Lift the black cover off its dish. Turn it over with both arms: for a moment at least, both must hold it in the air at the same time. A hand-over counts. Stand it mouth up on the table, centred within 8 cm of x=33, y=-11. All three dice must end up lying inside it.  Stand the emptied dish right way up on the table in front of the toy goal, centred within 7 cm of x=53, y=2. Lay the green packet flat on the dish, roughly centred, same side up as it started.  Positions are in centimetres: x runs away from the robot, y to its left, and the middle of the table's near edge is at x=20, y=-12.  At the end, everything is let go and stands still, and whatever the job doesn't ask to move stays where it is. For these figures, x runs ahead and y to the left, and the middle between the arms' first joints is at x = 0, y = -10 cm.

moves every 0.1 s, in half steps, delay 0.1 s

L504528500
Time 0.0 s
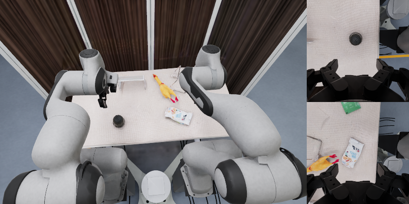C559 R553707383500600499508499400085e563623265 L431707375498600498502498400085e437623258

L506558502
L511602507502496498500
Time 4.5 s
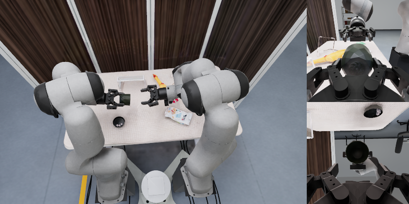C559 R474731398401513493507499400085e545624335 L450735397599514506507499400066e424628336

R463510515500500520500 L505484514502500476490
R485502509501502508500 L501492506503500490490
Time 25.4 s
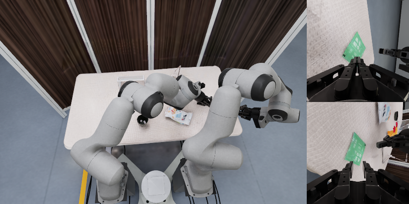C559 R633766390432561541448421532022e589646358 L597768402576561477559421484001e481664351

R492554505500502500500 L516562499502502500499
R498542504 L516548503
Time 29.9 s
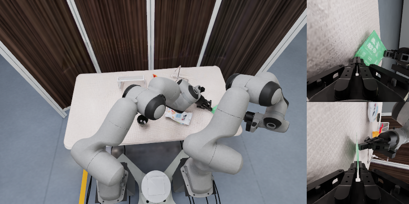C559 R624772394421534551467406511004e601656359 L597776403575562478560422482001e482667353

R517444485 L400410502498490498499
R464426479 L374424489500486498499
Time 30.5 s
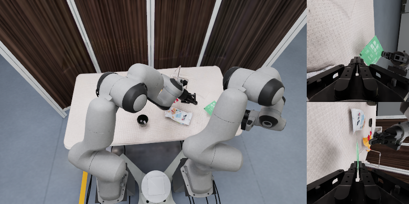C559 R603754390420534550467406512004e587635347 L561754403578562490562422493001e461637342

R379452482 L378430490500484498499
R370468491 L378432490500484498540
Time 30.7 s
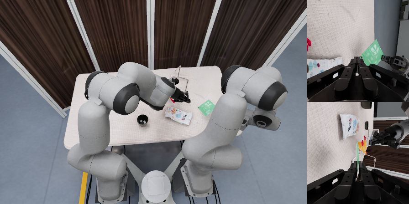C559 R590749388419533549468406511004e581627338 L548748402578562495562422497001e454630335

R370476495498500500496 L378432492500484498540
R369484503498500502496 L378432492500484498540
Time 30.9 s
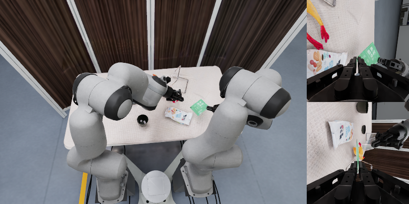C559 R580747387419533548468406511004e577622330 L539743401578562499562422500009e450625328

R371494511 L380430492500482498540
R370502519498498500496 L380432490500484498540
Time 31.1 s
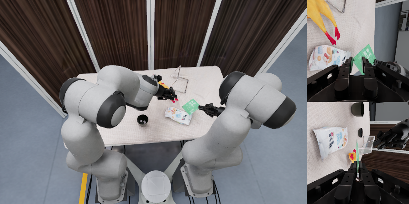C559 R563745388418533547469406512004e573618320 L523735401578562506562422505030e445619315

R370502523 L379434488500486498540
R371502529498500502496 L378432492498486498540
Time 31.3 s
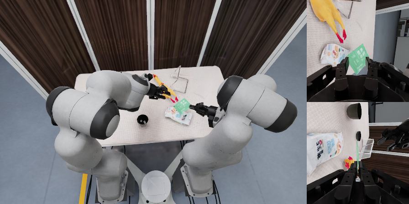C559 R552745389418533546469406512004e571617317 L513730400578562510562422507042e443617307

R371502531 L378432492498482498539
R370504537498500500496 L394440491500484498530
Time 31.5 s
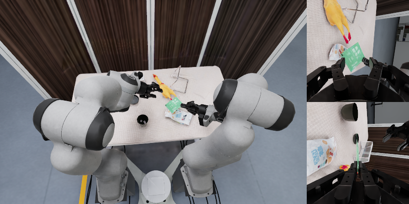C559 R538745392417532546470405513004e568617316 L500724400577562514561422512059e440615297

R372506541500500500496 L408448490500488498522
R375514550500498502496 L440464493500492498514
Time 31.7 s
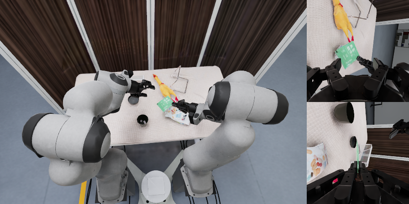C559 R524745395417532545470405513004e564617318 L489719399576562519560421515075e438615289

R381528554 L458472496500494498506
R384538562 L486486497
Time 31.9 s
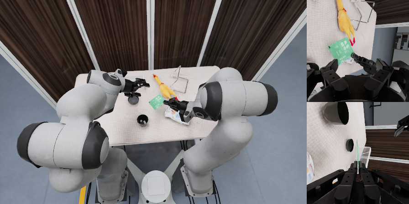C559 R511747399416532544471405513004e558618323 L483716399576562522559421517085e438615284

R382540564500500502496 L498490498
R388546565 L504492500
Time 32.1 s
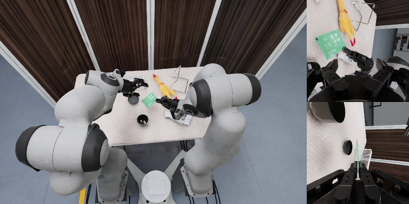C559 R496752406416531543472405513004e549622333 L481715398576562522559421517085e438616283

R394552569498500502496 L502494500
R409546561 L502494500
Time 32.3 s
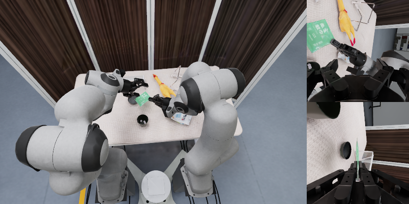C559 R487755411415531543472405514004e544626339 L482715398576562522559421517085e438616283

R421540554 L502494500
R449526538500500500496 L502494500
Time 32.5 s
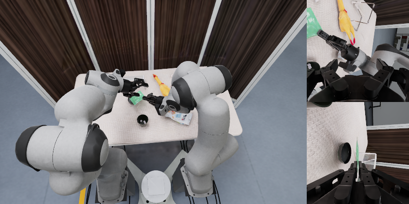C559 R478760416415531542472405514004e538631345 L482715398576561522559421517085e438616283

R468520527 L500496500
R489510515
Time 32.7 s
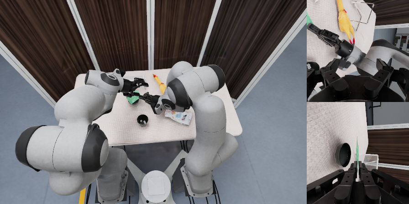C559 R472763419415531542472405514004e535634347 L482714399576561522559421517085e438616283

R497502508
hold
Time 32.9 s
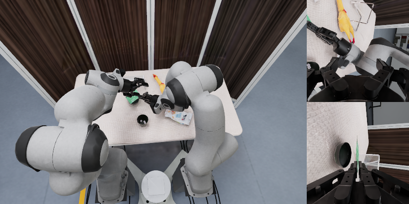C559 R471763420415531542472405515004e534635348 L482714398576561522559421517085e438616283

R502498504
R502500504
R502500504
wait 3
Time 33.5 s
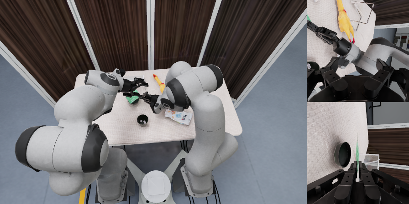C559 R472763420415531542472405514004e534635348 L482714398576561522559421517085e438616283

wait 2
R498512504
R493522507
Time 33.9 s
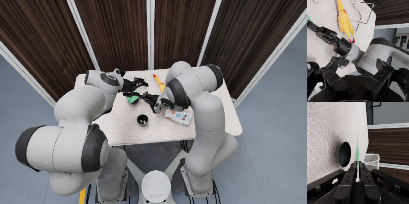C559 R472764421415531542472405514004e534636349 L482714398576561522559421517085e438616283

R489528509
R487524509
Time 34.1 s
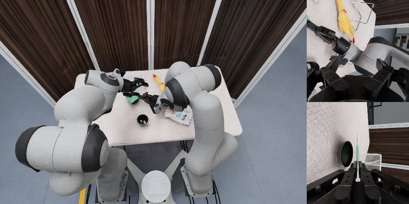C559 R471766421415531542472405515004e533637350 L482714398576561522559421517085e438616283

R494512505502500500518
R498504502502500500518
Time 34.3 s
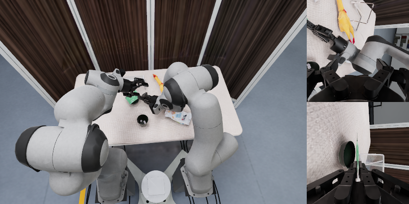C559 R470769422415531542472405514006e532639352 L482714398576561522559421517085e438616283

R502510498497500494516
R502522496491500485507
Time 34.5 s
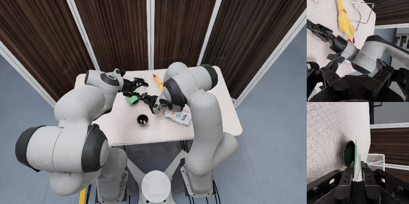C559 R470769422416533543471405514022e532639352 L482714398576561522559421517085e438616283

R500528496488498479500
R496526498490498479500
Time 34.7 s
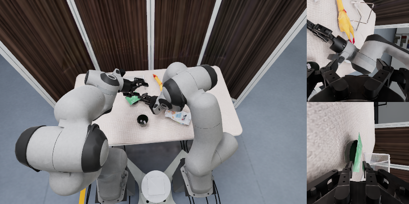C559 R471772422418539541465408517022e531639352 L482714398576561522559421517085e438616283

R502520498491500483500
R502518498493500487500
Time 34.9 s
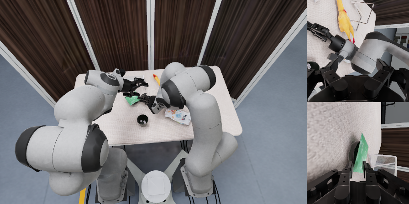C559 R471775422421547540458412521022e529639351 L482714398576561522559421517085e438616283

R500510498497500494500
hold
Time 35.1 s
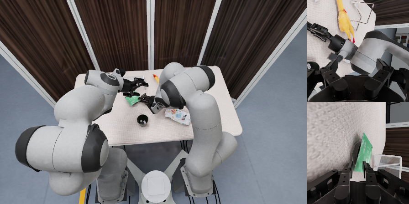C559 R471776422423550539455413522022e529639351 L482714398576561522559421517085e438616283

hold
hold
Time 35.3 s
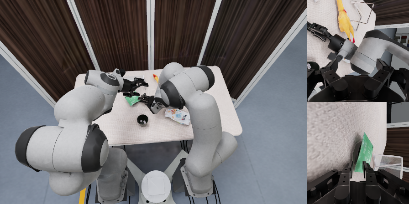C559 R471776422423550539455413522022e529639351 L482714398576561522559421517085e438616283

hold
R521498488
R544496476
R561468469
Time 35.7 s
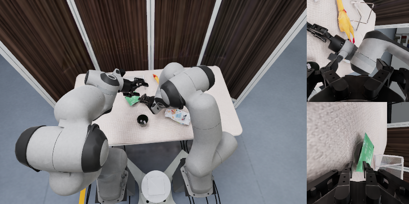C559 R475777420423551539455414523022e531638350 L482714398576561522559421517085e438616283

R559442471
R548422474500498500540
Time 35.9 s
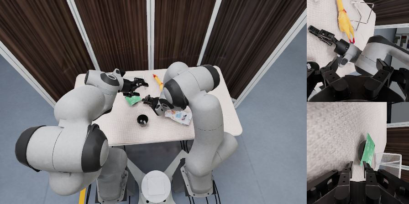C559 R481771417423550539455413522022e535633346 L482714398576561522559421517085e438616283

R546424474498498500540
R536444481498498500540
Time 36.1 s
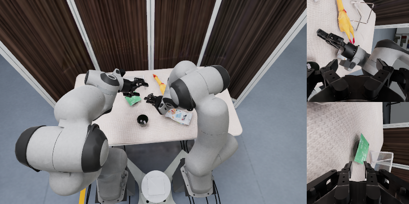C559 R484765415423550539455413522030e539629342 L482714398576561522559421517085e438616283

R527462486500500500540
R511488491500500500540
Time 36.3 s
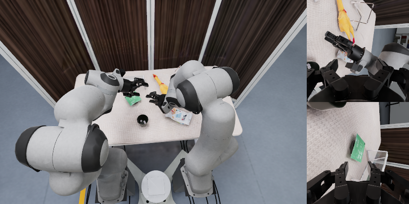C559 R488759414422550539455413522052e543625337 L482714398576561522559421517085e438616283

R502496496500500500533
R500500500500500500524
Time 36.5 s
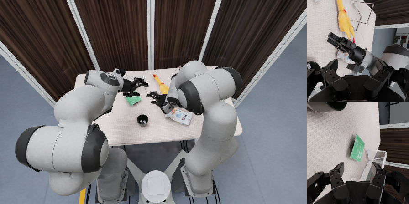C559 R489759413422550539455413522065e543624336 L482714398576561522559421517085e438616283

R500500500500500500516
R500500500500500500507
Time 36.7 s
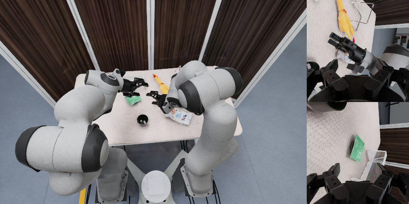C559 R489759413422550539455413522085e543624336 L482714398576561522559421517085e438616283

hold
hold
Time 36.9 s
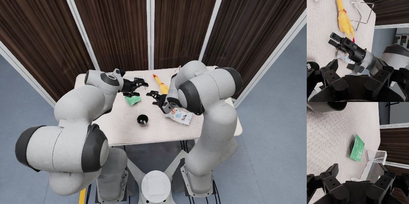C559 R489759413422550539455413522085e543624336 L482714398576561522559421517085e438616283

hold
hold
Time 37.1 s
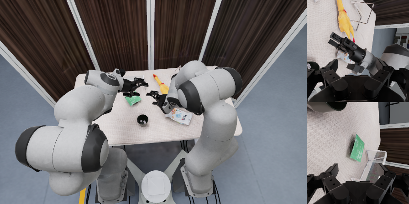C559 R489759413422550539455413522085e543624336 L482714398576561522559421517085e438616283

hold
hold
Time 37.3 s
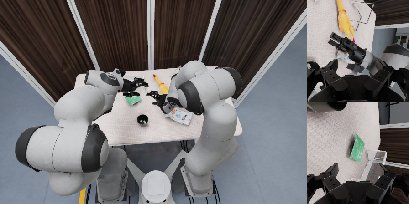C559 R489759413422550539455413522085e543624336 L482714398576561522559421517085e438616283

hold
hold
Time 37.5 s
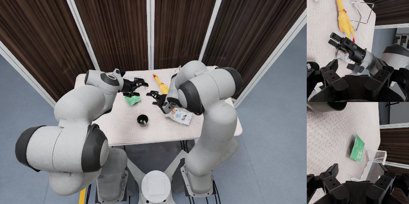C559 R489759413422550539455413522085e543624336 L482714398576561522559421517085e438616283

hold
hold
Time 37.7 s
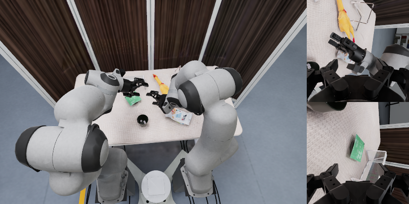C559 R489759413422550539455413522085e543624336 L482714398576561522559421517085e438616283

hold
hold
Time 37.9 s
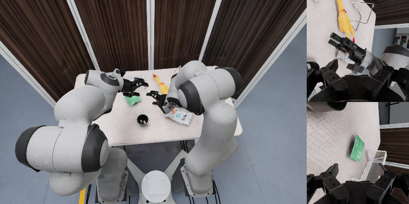C559 R489759413422550539455413522085e543624336 L482714398576561522559421517085e438616283

done
